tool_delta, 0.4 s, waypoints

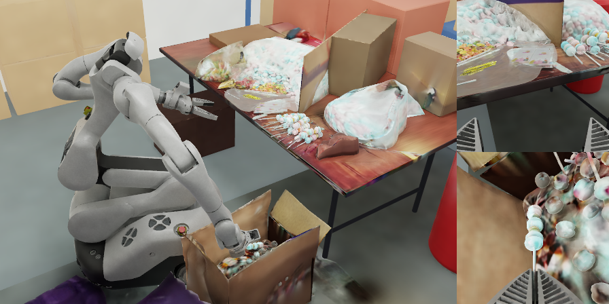R 48 1367 1310, 13 79 60, 30 55 -78, 3. L -70 1049 1879, 92 35 14, 14 2 -99, 119. Camera 1674, 0 56 83, 100 0 0

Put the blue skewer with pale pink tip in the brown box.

R498502502500500501515 L500500500500500500499
